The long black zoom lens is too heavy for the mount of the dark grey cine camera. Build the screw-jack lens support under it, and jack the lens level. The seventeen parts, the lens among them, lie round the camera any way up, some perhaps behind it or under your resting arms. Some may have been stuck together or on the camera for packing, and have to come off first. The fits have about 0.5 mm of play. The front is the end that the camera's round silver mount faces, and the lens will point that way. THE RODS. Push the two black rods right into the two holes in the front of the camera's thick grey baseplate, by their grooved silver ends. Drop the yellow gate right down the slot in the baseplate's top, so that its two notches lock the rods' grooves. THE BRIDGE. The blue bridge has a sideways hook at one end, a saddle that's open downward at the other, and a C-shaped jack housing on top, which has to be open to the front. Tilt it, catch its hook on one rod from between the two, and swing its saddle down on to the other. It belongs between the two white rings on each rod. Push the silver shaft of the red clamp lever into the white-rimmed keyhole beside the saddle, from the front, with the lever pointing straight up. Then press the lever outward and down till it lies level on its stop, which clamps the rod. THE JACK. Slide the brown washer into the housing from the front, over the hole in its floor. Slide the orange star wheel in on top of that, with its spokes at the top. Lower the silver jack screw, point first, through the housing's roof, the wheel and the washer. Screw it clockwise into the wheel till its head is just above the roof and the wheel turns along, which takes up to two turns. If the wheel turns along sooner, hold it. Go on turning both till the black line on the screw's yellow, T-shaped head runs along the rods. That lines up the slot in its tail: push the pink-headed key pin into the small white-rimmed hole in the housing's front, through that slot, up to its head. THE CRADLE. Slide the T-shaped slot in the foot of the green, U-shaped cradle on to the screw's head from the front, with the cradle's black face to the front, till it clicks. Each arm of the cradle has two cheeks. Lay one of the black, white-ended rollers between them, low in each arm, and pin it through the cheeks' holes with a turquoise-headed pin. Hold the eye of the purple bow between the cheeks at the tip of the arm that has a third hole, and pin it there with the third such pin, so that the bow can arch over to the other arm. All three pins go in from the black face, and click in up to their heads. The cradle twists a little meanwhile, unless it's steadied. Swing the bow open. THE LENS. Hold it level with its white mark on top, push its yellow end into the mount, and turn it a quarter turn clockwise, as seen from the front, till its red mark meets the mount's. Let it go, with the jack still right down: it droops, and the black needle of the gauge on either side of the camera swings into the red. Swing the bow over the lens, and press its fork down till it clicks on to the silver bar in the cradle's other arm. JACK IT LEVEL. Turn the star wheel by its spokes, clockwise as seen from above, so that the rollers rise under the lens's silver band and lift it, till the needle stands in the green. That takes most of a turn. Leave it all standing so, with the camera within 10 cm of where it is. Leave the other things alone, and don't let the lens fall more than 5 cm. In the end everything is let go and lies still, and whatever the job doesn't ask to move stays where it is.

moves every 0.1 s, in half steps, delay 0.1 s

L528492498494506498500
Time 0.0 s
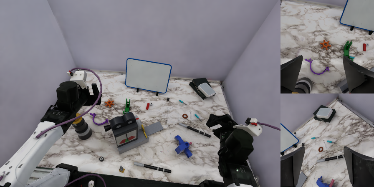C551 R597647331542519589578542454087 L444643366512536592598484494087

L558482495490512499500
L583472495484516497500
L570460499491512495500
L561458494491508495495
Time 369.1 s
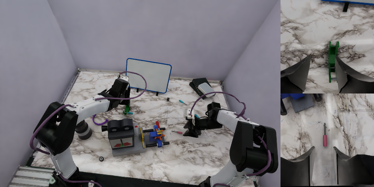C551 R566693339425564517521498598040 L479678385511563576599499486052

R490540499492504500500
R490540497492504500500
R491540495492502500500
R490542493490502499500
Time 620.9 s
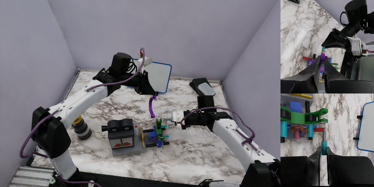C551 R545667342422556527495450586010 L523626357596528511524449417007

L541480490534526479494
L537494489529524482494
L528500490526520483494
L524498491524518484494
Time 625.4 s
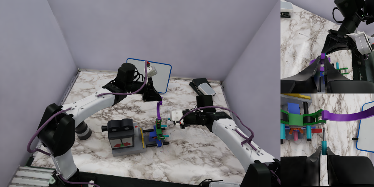C551 R544667343422556528495450586010 L530634354599516500506464407007

R501504496
R501502496
R501502496
hold
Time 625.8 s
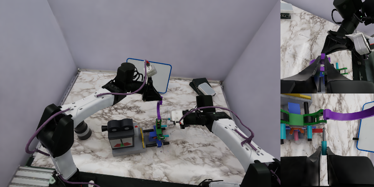C551 R544667342422556528495450587010 L530634354599515500505464407007

hold
L500506500
L500508500
R501500498500498500490 L500510500500498500494
R501498498 L500510500
R499498497500494500490 L498510499500496500494
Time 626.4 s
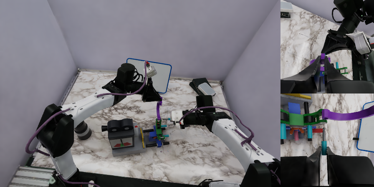C551 R544667342422556528495450587010 L530635354599516500506463407007

R497498497500492500490 L496506501501494498494
R494496500500492500490 L494504500501494496494
R492494504502490501490 L494500500503492497494
R489492509502488501490 L491500501503490497494
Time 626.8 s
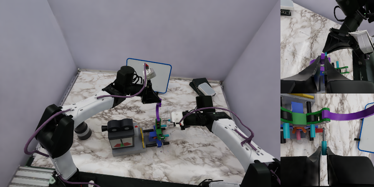C551 R544668341422557526493451587010 L529638353599515502508463407007

R488488513502486501490 L491498503503488497494
R484484516504484501490 L489498503501486496494
R483482514503482503490 L487498502501486496494
R480484510503480503490 L487498502501486496494
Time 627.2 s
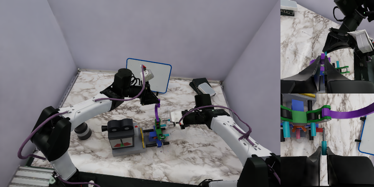C551 R544669343422559522488451586010 L527638353599514508513464408007

R477484507503480505490 L487498502501484498494
R477484507503480505490 L486500504499484497494
R475484505501480504490 L486502504499484497494
R477482505501482504490 L490500505499488497494
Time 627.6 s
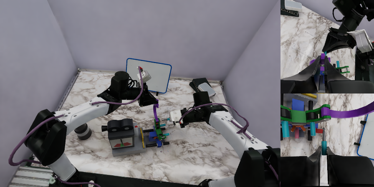C551 R543669344421560517481451585010 L525638353598513515519464409007

R480484502501486504490 L496500505498492499494
R484484499500490506490 L501500504
R485486500500494506490 L501500504
R485484502502494507490
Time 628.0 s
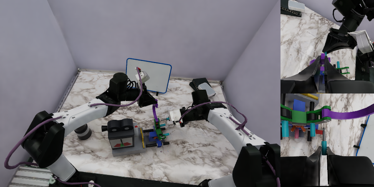C551 R542668344421560514478452585010 L524638353598513518521463409007

R486484504502494507490
R486486504502496507490
R491490503
R496496501
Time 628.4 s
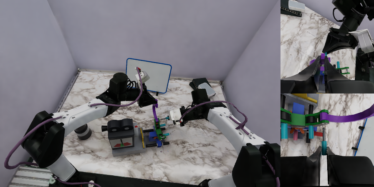C551 R541667344419558513478450584010 L524638353598513518521463409007

hold
hold
hold
hold
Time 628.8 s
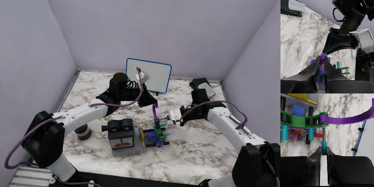C551 R540666344419557512478450584010 L524638353598513518521463410007

R499502502
L499500502
R497500501
L499500504
R496500501 L499500504
R494500500 L499500504
R491500501
R492502500
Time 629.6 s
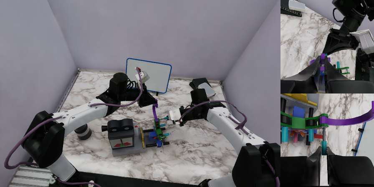C551 R539666344419557512477450584010 L524638353598513518521463410007

R496502501
hold
hold
hold
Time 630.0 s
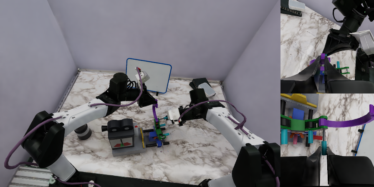C551 R538666344419557512478451584010 L524638353598513518522463410007

hold
hold
hold
hold
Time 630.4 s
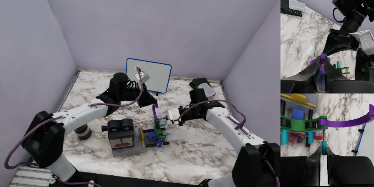C551 R538666344418557512478451584010 L524638353597513518522463410007

hold
hold
hold
hold
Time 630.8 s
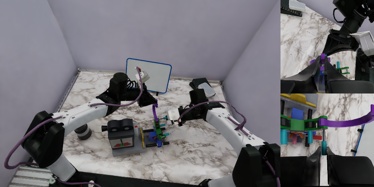C551 R538666344419557513478450584010 L524638353597513518522463410007

hold
hold
hold
R504500499
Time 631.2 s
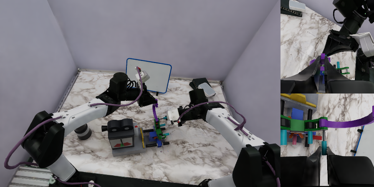C551 R538666344419557513478449583010 L525638353597513518522463410007

R504500499
R503500497 L502502501
L501502503
R503500497499500497490 L501504503
R501498496 L499504504
R501498496
R501498496
hold
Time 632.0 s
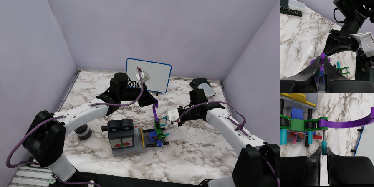C551 R538666344419558513478450583010 L525638353598513517521463410007

hold
hold
hold
hold
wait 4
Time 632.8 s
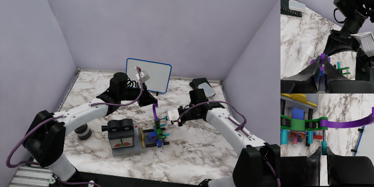C551 R538666343419558513478450584010 L525638354598512518521463409007

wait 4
R497500501
R494500500501498498490
R492500500 L498502499
R490502499
R487504496 L496502499500498500494
R485504495 L496502499
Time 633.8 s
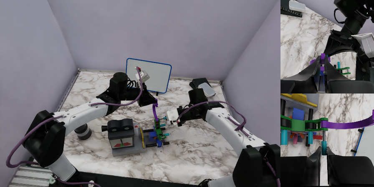C551 R538666343420559512476450583010 L524638354598512518521463409007

R481504494 L494502498501496498494
R479504493497498501490 L494500498
R477504493 L494500498
R479504493 L492500498
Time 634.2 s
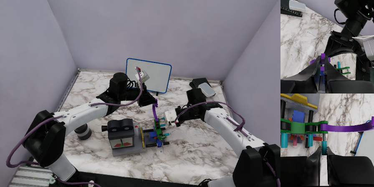C551 R536666343421560512474450583010 L524638354598512518521463410007

R485504495 L493500496
R489504496 L493500496
R491504495 L493498496
R491504495 L493498496
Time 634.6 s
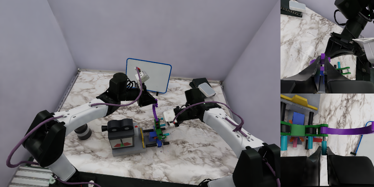C551 R535666343421560512474450583010 L524638354598512518521463409007

R491504495 L493498496
R493502496 L493498496
R493502496 L495498496
R495502496 L497498497
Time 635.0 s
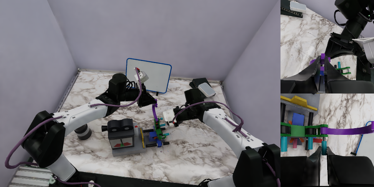C551 R534666343421560512475450583010 L524638354598511519522464409007

R497502497
R497502497
R499502497
hold
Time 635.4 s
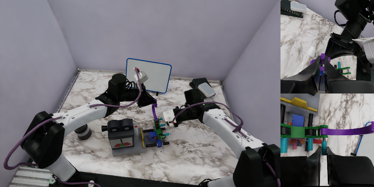C551 R534666343420559512475450583010 L523638354597511519522464409007

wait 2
R499502497
R495502496 L498500499500498500494
R492502498
R490502497 L496502499
R490502497501498498490 L496500499501498498494
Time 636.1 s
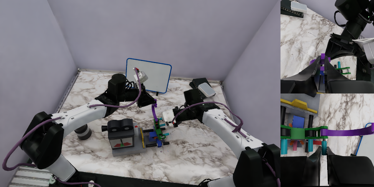C551 R532666342420558511475450583010 L523638353597511520523464410007

R490504497 L496502499
R490504497 L496502501501498496494
R490504497499500496490 L496502501
R492504498 L496502501
